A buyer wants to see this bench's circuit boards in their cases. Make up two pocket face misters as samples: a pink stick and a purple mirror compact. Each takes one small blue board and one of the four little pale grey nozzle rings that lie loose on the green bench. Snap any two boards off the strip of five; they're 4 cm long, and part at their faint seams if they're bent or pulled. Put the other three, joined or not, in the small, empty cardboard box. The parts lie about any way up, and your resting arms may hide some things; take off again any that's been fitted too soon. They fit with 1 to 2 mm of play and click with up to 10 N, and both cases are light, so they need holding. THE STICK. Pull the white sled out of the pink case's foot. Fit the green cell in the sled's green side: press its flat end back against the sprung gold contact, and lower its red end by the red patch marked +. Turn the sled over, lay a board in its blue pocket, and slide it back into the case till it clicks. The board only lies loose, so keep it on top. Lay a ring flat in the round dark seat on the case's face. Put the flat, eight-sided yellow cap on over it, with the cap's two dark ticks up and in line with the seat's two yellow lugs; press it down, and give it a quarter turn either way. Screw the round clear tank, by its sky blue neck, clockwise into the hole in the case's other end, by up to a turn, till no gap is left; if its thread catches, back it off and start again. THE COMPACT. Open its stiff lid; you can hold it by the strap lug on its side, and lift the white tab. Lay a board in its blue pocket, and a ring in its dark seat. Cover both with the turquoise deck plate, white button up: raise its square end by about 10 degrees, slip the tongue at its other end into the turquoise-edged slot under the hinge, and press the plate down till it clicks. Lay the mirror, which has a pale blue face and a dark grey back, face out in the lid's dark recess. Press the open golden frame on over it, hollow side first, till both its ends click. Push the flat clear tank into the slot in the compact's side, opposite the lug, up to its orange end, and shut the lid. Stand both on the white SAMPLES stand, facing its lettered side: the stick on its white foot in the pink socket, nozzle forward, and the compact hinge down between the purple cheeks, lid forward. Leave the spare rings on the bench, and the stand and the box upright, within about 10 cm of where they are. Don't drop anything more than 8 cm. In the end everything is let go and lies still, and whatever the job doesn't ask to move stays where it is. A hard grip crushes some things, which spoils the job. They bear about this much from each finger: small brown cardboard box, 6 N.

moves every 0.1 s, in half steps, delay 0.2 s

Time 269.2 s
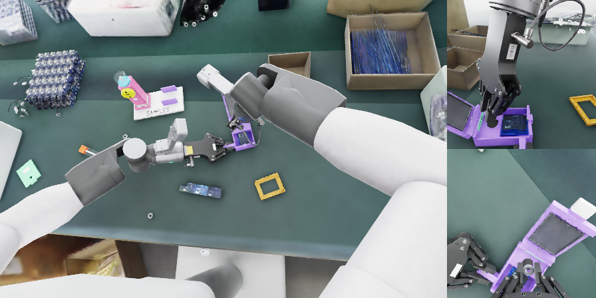C568 R479677331479595524575500566015e547587263 L473684316590541517519500402010e359624253

R502514498e496490506
R502514498e496486506
R504510504
R502512502
R502510500
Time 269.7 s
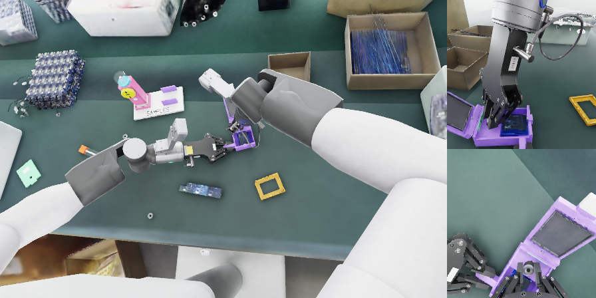C568 R479680331479595523576501566015e546587264 L473684316590541517519500402010e359624253

R502508498
R502506498
R502504500
R502504500
R502504500
R502504498
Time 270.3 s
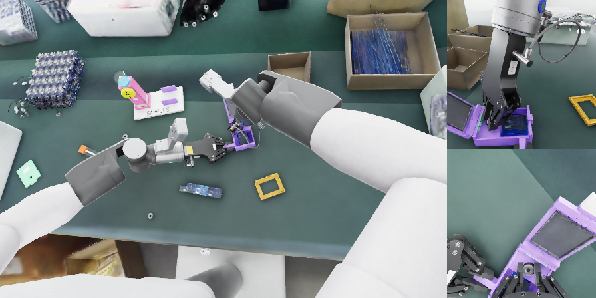C568 R479681331479595523576501565015e546587264 L473684316590541517519500402010e359624253

hold
hold
R500500500500500502514
R500500500500500502510
R504500500500500500507
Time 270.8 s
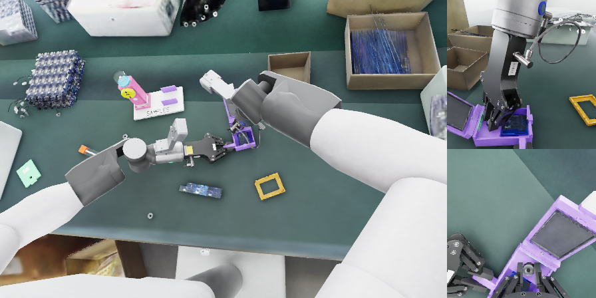C568 R479681331479595523575501566016e546587264 L473684316590541517519500402010e359624253

hold
hold
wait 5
R500494500 L500500500500500500517
R502486498 L500500500500500500517
R501474488498498500500 L500500500500500500514
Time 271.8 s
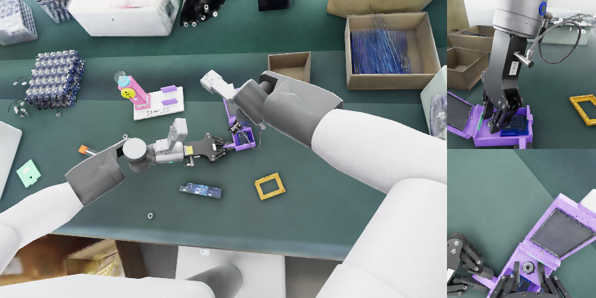C568 R479681331479595523576501566024e546587264 L473684316590541517519500402011e359624253

R499464478496496500500
R492464458492488502500
R487468443486482503500
R485478433484478501500 L496498500
R481484431484478503500e502466504 L490496498
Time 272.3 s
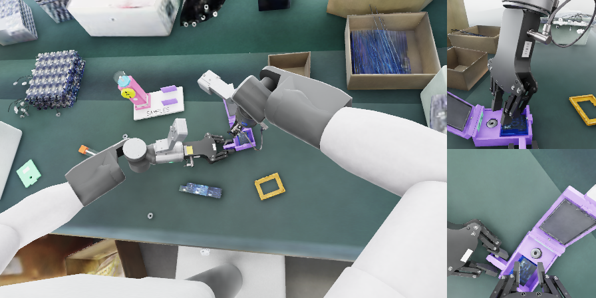C568 R479675324477596517572505570024e549584262 L473684316590541517519500402025e359624253

R481492441486482503500e498466506 L490494498
R479488447492480502500 L482490497
R469486439494478504500 L472486495
R469488437492478504500 L468488496502500502500
R467488442496478504500 L460488496506502502500
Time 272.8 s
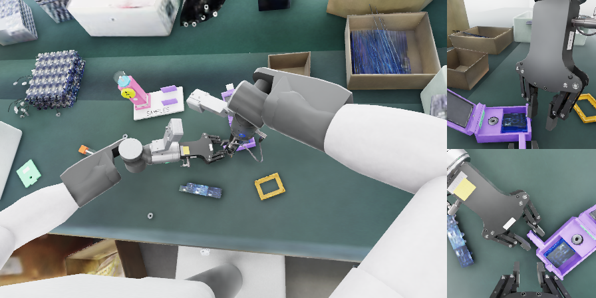C568 R475672308474597501557514581024e550577262 L470682315590541517519500402025e356623252

R463484442500478506500 L450486496510504504500
R457482434500478508500e502480500 L442488499512504505500
R459486436502478508500e498480502 L436488499516508505500
R459486440504476506500 L430490499520510507500
R459488442504478506500 L428492504520508509500
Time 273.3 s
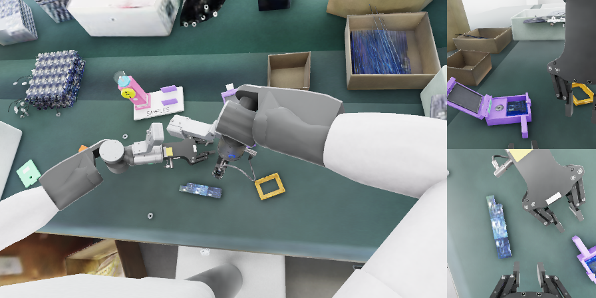C568 R466669293470595495540518590024e551574262 L458679314589542517515508402025e348618249

R460496458506482502500 L430488503522508507500
R463506472508486496500 L428488504524508507500
R461510474508486494500 L428490504522508509500
R465514484508490494500 L428492502522508509500
R470518495510494492500e456498534 L426490502522510509500
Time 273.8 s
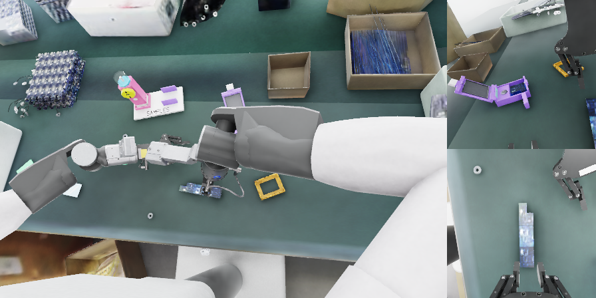C568 R457668284471596497526512596024e548574265 L440676315588544519506529404025e338610245

R474522501510496490500e450494536 L426492502520508509500
R482516505508496490500 L424496504519508511500e477478475
R488510503504498494500 L424498502519508515500e479476475
R490510502504498496500 L424498502519506515500
R492506498e479482513 L454498500510502508500
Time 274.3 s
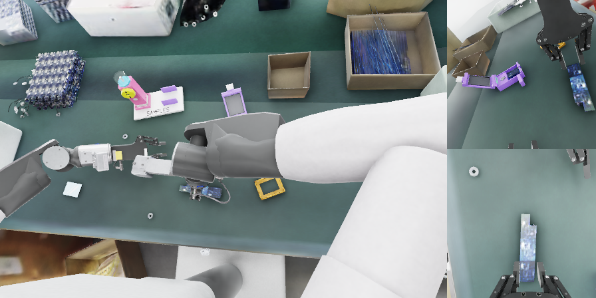C568 R452672284478598503522502597024e538574272 L422675314585548520494547412025e332603241

R496502494e483474511 L454500498506502510500
R500498502 L440502497509506518500
L424502500513506521500
L454498500509502512500
Re490482504 L454500498507502512500
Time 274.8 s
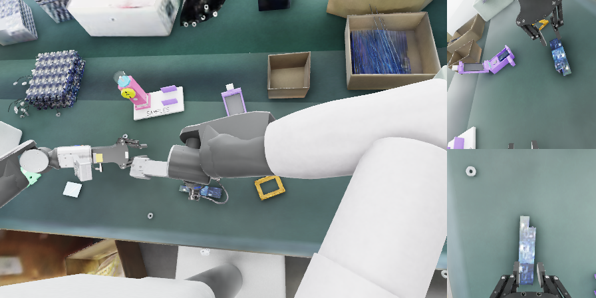C568 R451673284480598505522500598024e535571274 L406675314579557521483554418025e327597237

Re488480507 L440502495511506517500
L424502498513506521500
L454500498507502512500
L454500498507502512500
L440502495509504518500
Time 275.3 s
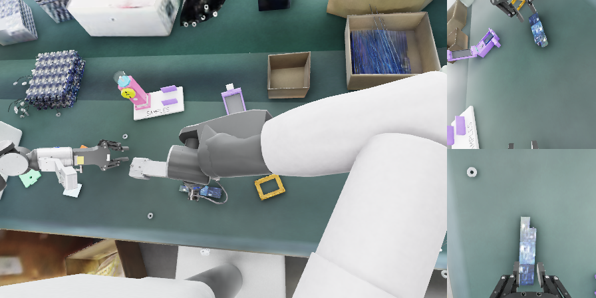C568 R450673284480598505522500598024e534569274 L392676313571566524472558423025e324590233

L424502496511504521500
Re490482504 L454500498509504514500
Re490482504 L454502498507504514500
L440502495509504518500
L424502496509504520500
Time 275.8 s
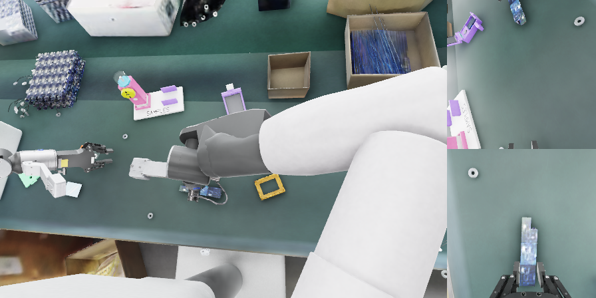C568 R450673284479598504522500598024e533568274 L378677313562573527461559429025e322584230

L452500496505504512500
L452500498505502514500
L436498497505502520500
L424496496503502524500
L452496498503500516500
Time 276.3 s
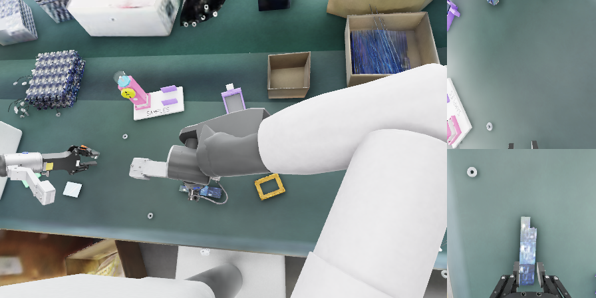C568 R451673284480598504522500598024e533567275 L363677311552580529450556434025e321579227

L452494500503500516500
L440494497499502522500
L426492498499500526500
L454492502501498516500
Re494490502 L454492500501500516500
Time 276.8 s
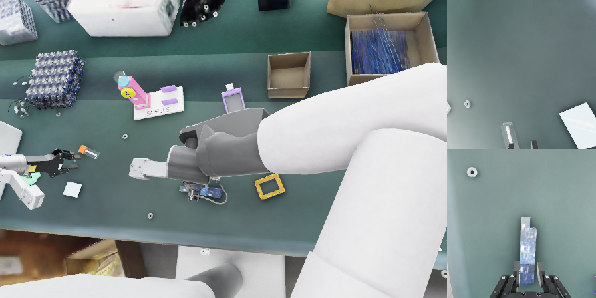C568 R450673284480598504522500598024e533567275 L345677310534589529439545435025e320574225

Re494490502 L440492499499502520500
L424490500499500524500
L452492500501498516500
L452492500501498516500
L438494497499500522500
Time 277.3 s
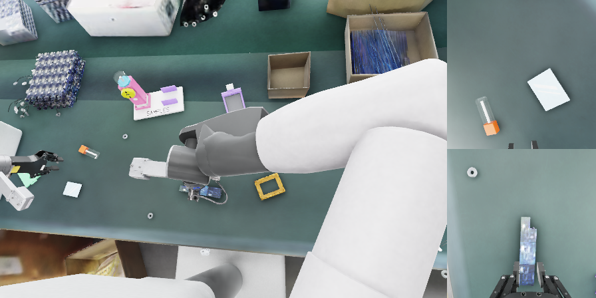C568 R450673284480598504522500598024e532566275 L332676309521594528433534434025e320571223

L426490498499500526500
L454492500501500516500
L452492500501500516500
L436492497499500522500
L428490498499498524500
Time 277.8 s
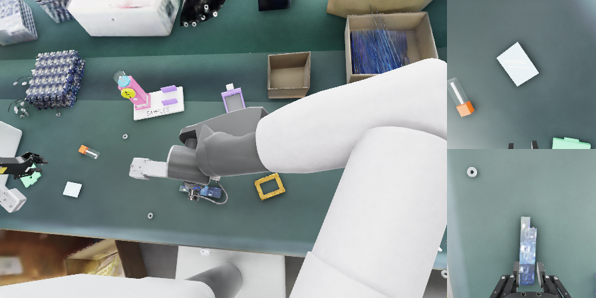C568 R450673284480598504522500598024e532566275 L319674308504596527428522434025e319569222

L452492500501500516500
L462494500501500512500
L460494500499500514500
L460494500499498514500
L470496503500500510500
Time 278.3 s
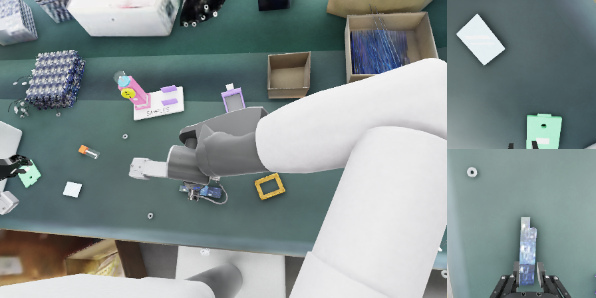C568 R450673284480598504522500598024e532566275 L304673306487596526425507434025e319568222

L478498501500500508500
L482498501
L490498500
L492498500500500504500
L490498500
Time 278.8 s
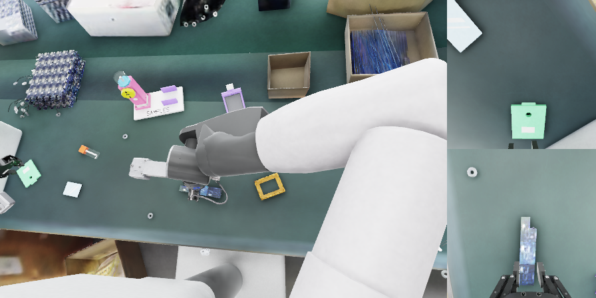C568 R450673284480598504522500598024e532566275 L299672307481595525425503434025e319568222

L490498500500500504500
L486498499
L486500501500500504500
L490500498
hold
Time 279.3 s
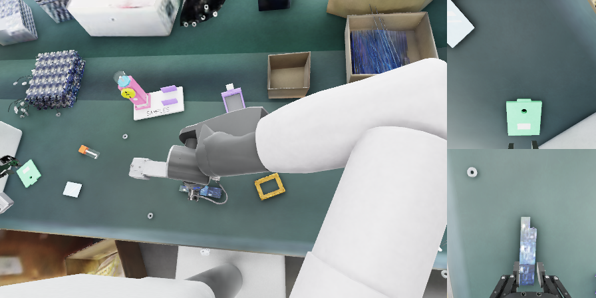C568 R450673284480598504522500598024e532566275 L296672306478594526425500434025e319568222

hold
hold
hold
R500506500500500500519
R498510502500500500519
R498514502500500500512
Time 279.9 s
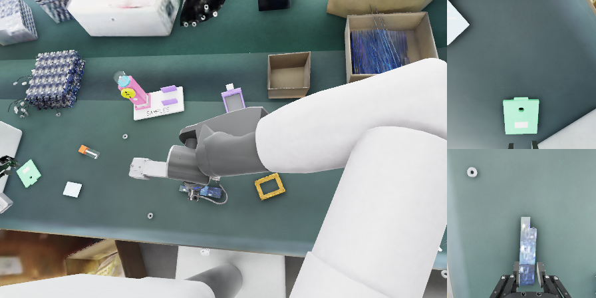C568 R450673284480598504522500598027e532566275 L295672306478594526425500434025e319568222

R498514502
R498514500
R498514500
R498514502
R500514502
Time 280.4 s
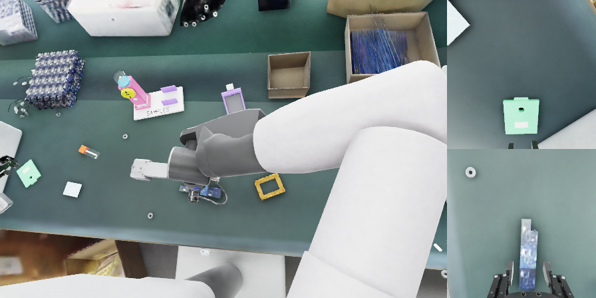C568 R450676284479598504522500598042e531567276 L295672306478594526425500434025e319568222

R500514502
R498514502
R498510502
R500512502
R500514504
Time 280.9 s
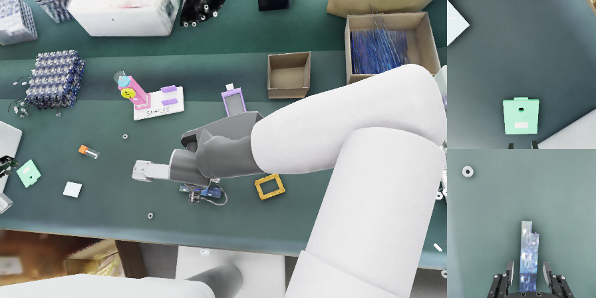C568 R449678284479598504522500598042e530569276 L295672306478594526425500434025e319568222

R498514502
R498514502
R498514502
R498514502
R498510500
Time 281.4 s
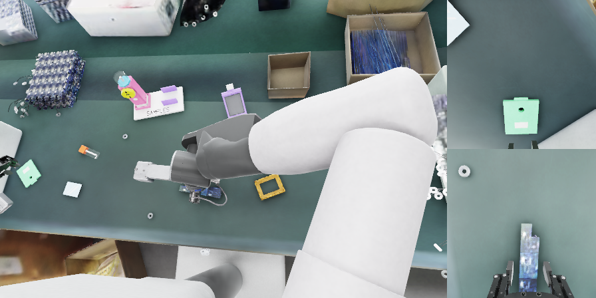C568 R449681284479598504522500598042e529571277 L295672306478594526425500434025e319568222

R500510502
R500512502
R500512502e502518500
R500508500e502514498
hold
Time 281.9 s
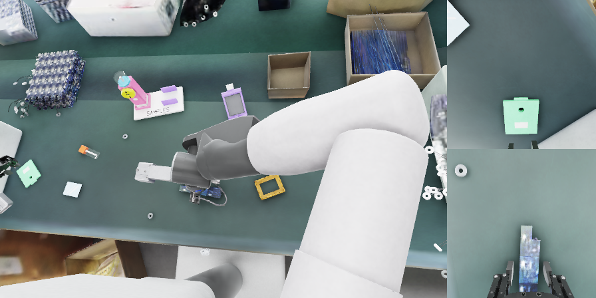C568 R448683284479598504521500598042e528572277 L295672306478594526425500434025e319568222

hold
hold
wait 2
R500500502500500500472
R500500502500500500472
R500500500500500500482
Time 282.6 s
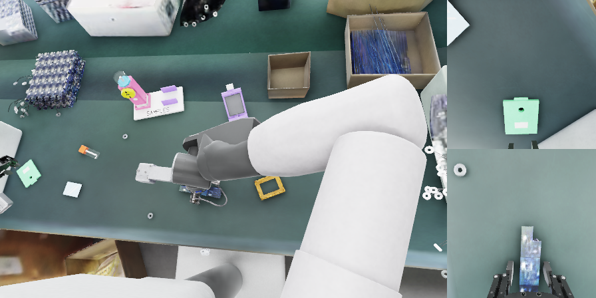C568 R448684284479598504522500598037e528574277 L295672306478594526425500434025e319568222

R500500500500500500489
R500500500500500500489
R500500500500500500489
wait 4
L500504500500500502540
L502506500500500502540
L504512496500500500533
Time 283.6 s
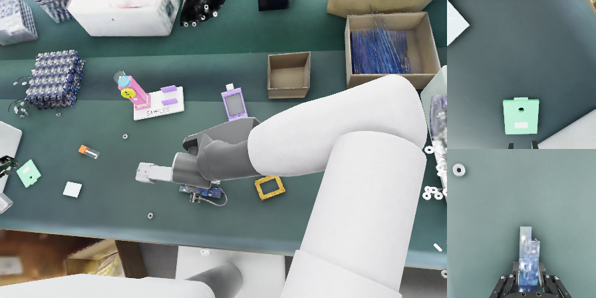C568 R448684284479598504522500598025e528574277 L295672306477594526425500434031e319568222

L506514496500500498514
L506516496498502500505
L504512498
L502512498
L502512496
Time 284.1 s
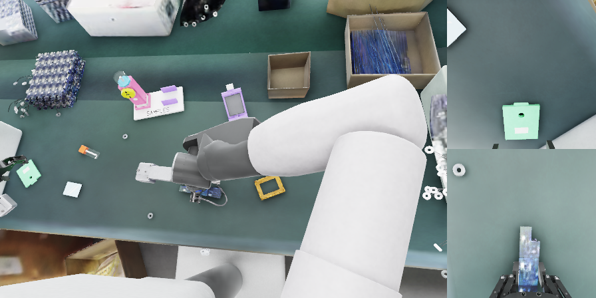C568 R448684284479598504522500598025e528574277 L296675306477594526424499435070e319569222

L504516496
L504512496
L504514498
L502514498
L502516498
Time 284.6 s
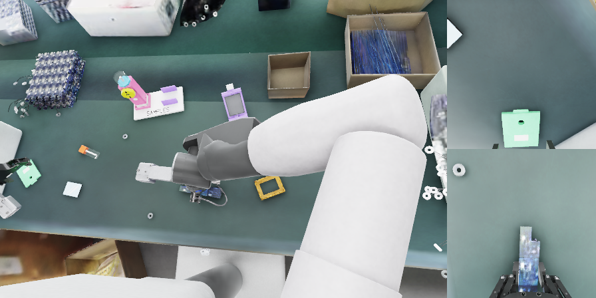C568 R448684284479598504522500598025e528574277 L296677305477594526424499435070e319569223

L502514498
L500514500
L498514500
L496516502
L498516502
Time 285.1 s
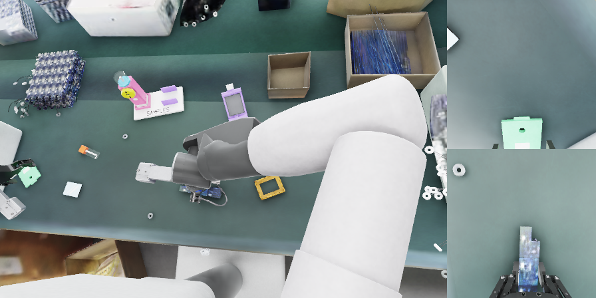C568 R448684284479598504522500598025e528574277 L297681305477594526424499435070e320571224

L500510502
L498510502
L496512502
L498508502
hold
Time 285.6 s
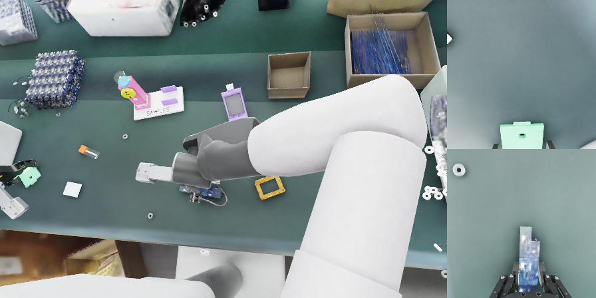C568 R448684284479598504522500598025e528574277 L296684305477594526424499435070e320573224

hold
hold
L500500500500500498478
L500500500500500498478
L498500502500500500485
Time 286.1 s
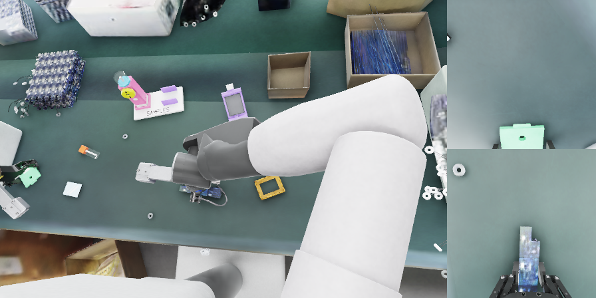C568 R448684284479598504522500598025e528574277 L296684305477594525424499435067e320574225

L500500502500500500489
L502500500500500500489
L502500500500500500489
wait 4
R500492500 L500492500
R500484500 L500484500
R506468508498502502490 L514474499502506500490
R513458517496504504490 L528470501502512500490
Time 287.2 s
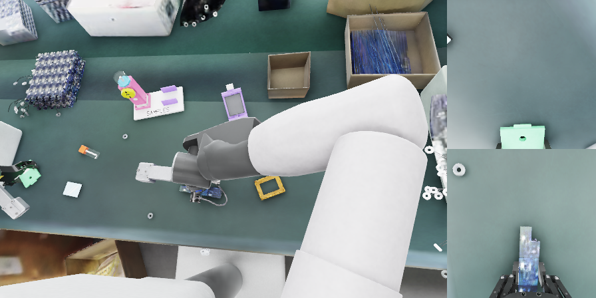C568 R448683284480598504522500598025e529573276 L296684305477594525424499435059e320573224

R528456537496508506490 L548476498500520500490
R536460548494512510490 L562484495500524500490
R532470544496512508490e543488476 L552492495500520500490
R538478548494512508490e541494476 L550498492500520500490
R540478548491512512490 L558500491500524500490
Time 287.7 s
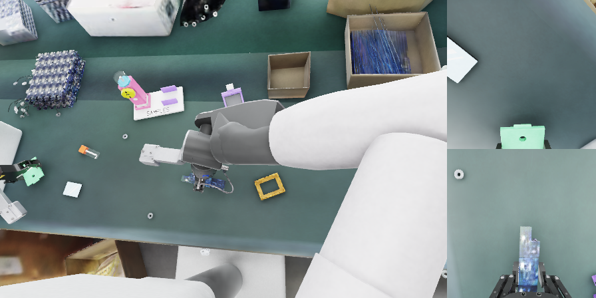C568 R454675290474597501527506596025e536567273 L307678305482594529416500446059e319568222

R549478564493516512490 L566502489498526500490
R532486542496510506490 L540502492498514500490
R532486540496510506490 L542502494500514500490
R538482544492512510490 L554502493500522502490
R551478564492516510490 L568502491500526500490
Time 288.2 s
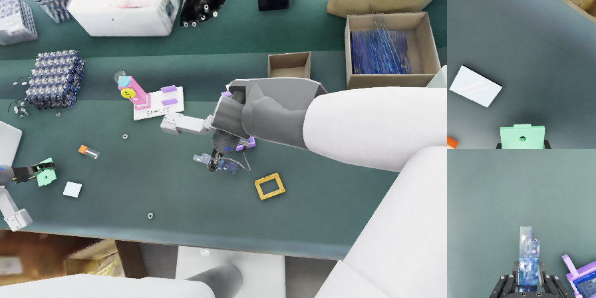C568 R463670300465594495535518592025e544566267 L321678304487594532407500463059e320566221

R532486540496510506490e515508487 L540502492498516498490
R532488540498510506490e515510489 L540502492498516500490
R536486542492512510490 L552500493500522502490
R549482560494514510490 L572502493500526498490
R532490538496508506490 L544502496500516498490
